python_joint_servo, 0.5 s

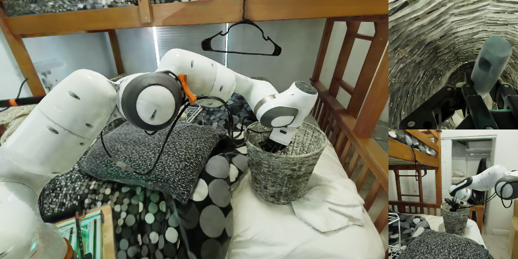R joints 13 50 -14 -68 34 119 88, 774 128 118, 6 33 -94, 98 -19 0, 24. Camera 247 -357 623, 32 81 -49, 92 -40 -5
arm.servo_j([0.227, 0.879, -0.236, -1.183, 0.591, 2.084, 1.540])
arm.gripper.move(0.024)

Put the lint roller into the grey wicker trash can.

arm.servo_j([0.227, 0.889, -0.237, -1.167, 0.591, 2.082, 1.544])
arm.gripper.move(0.000)
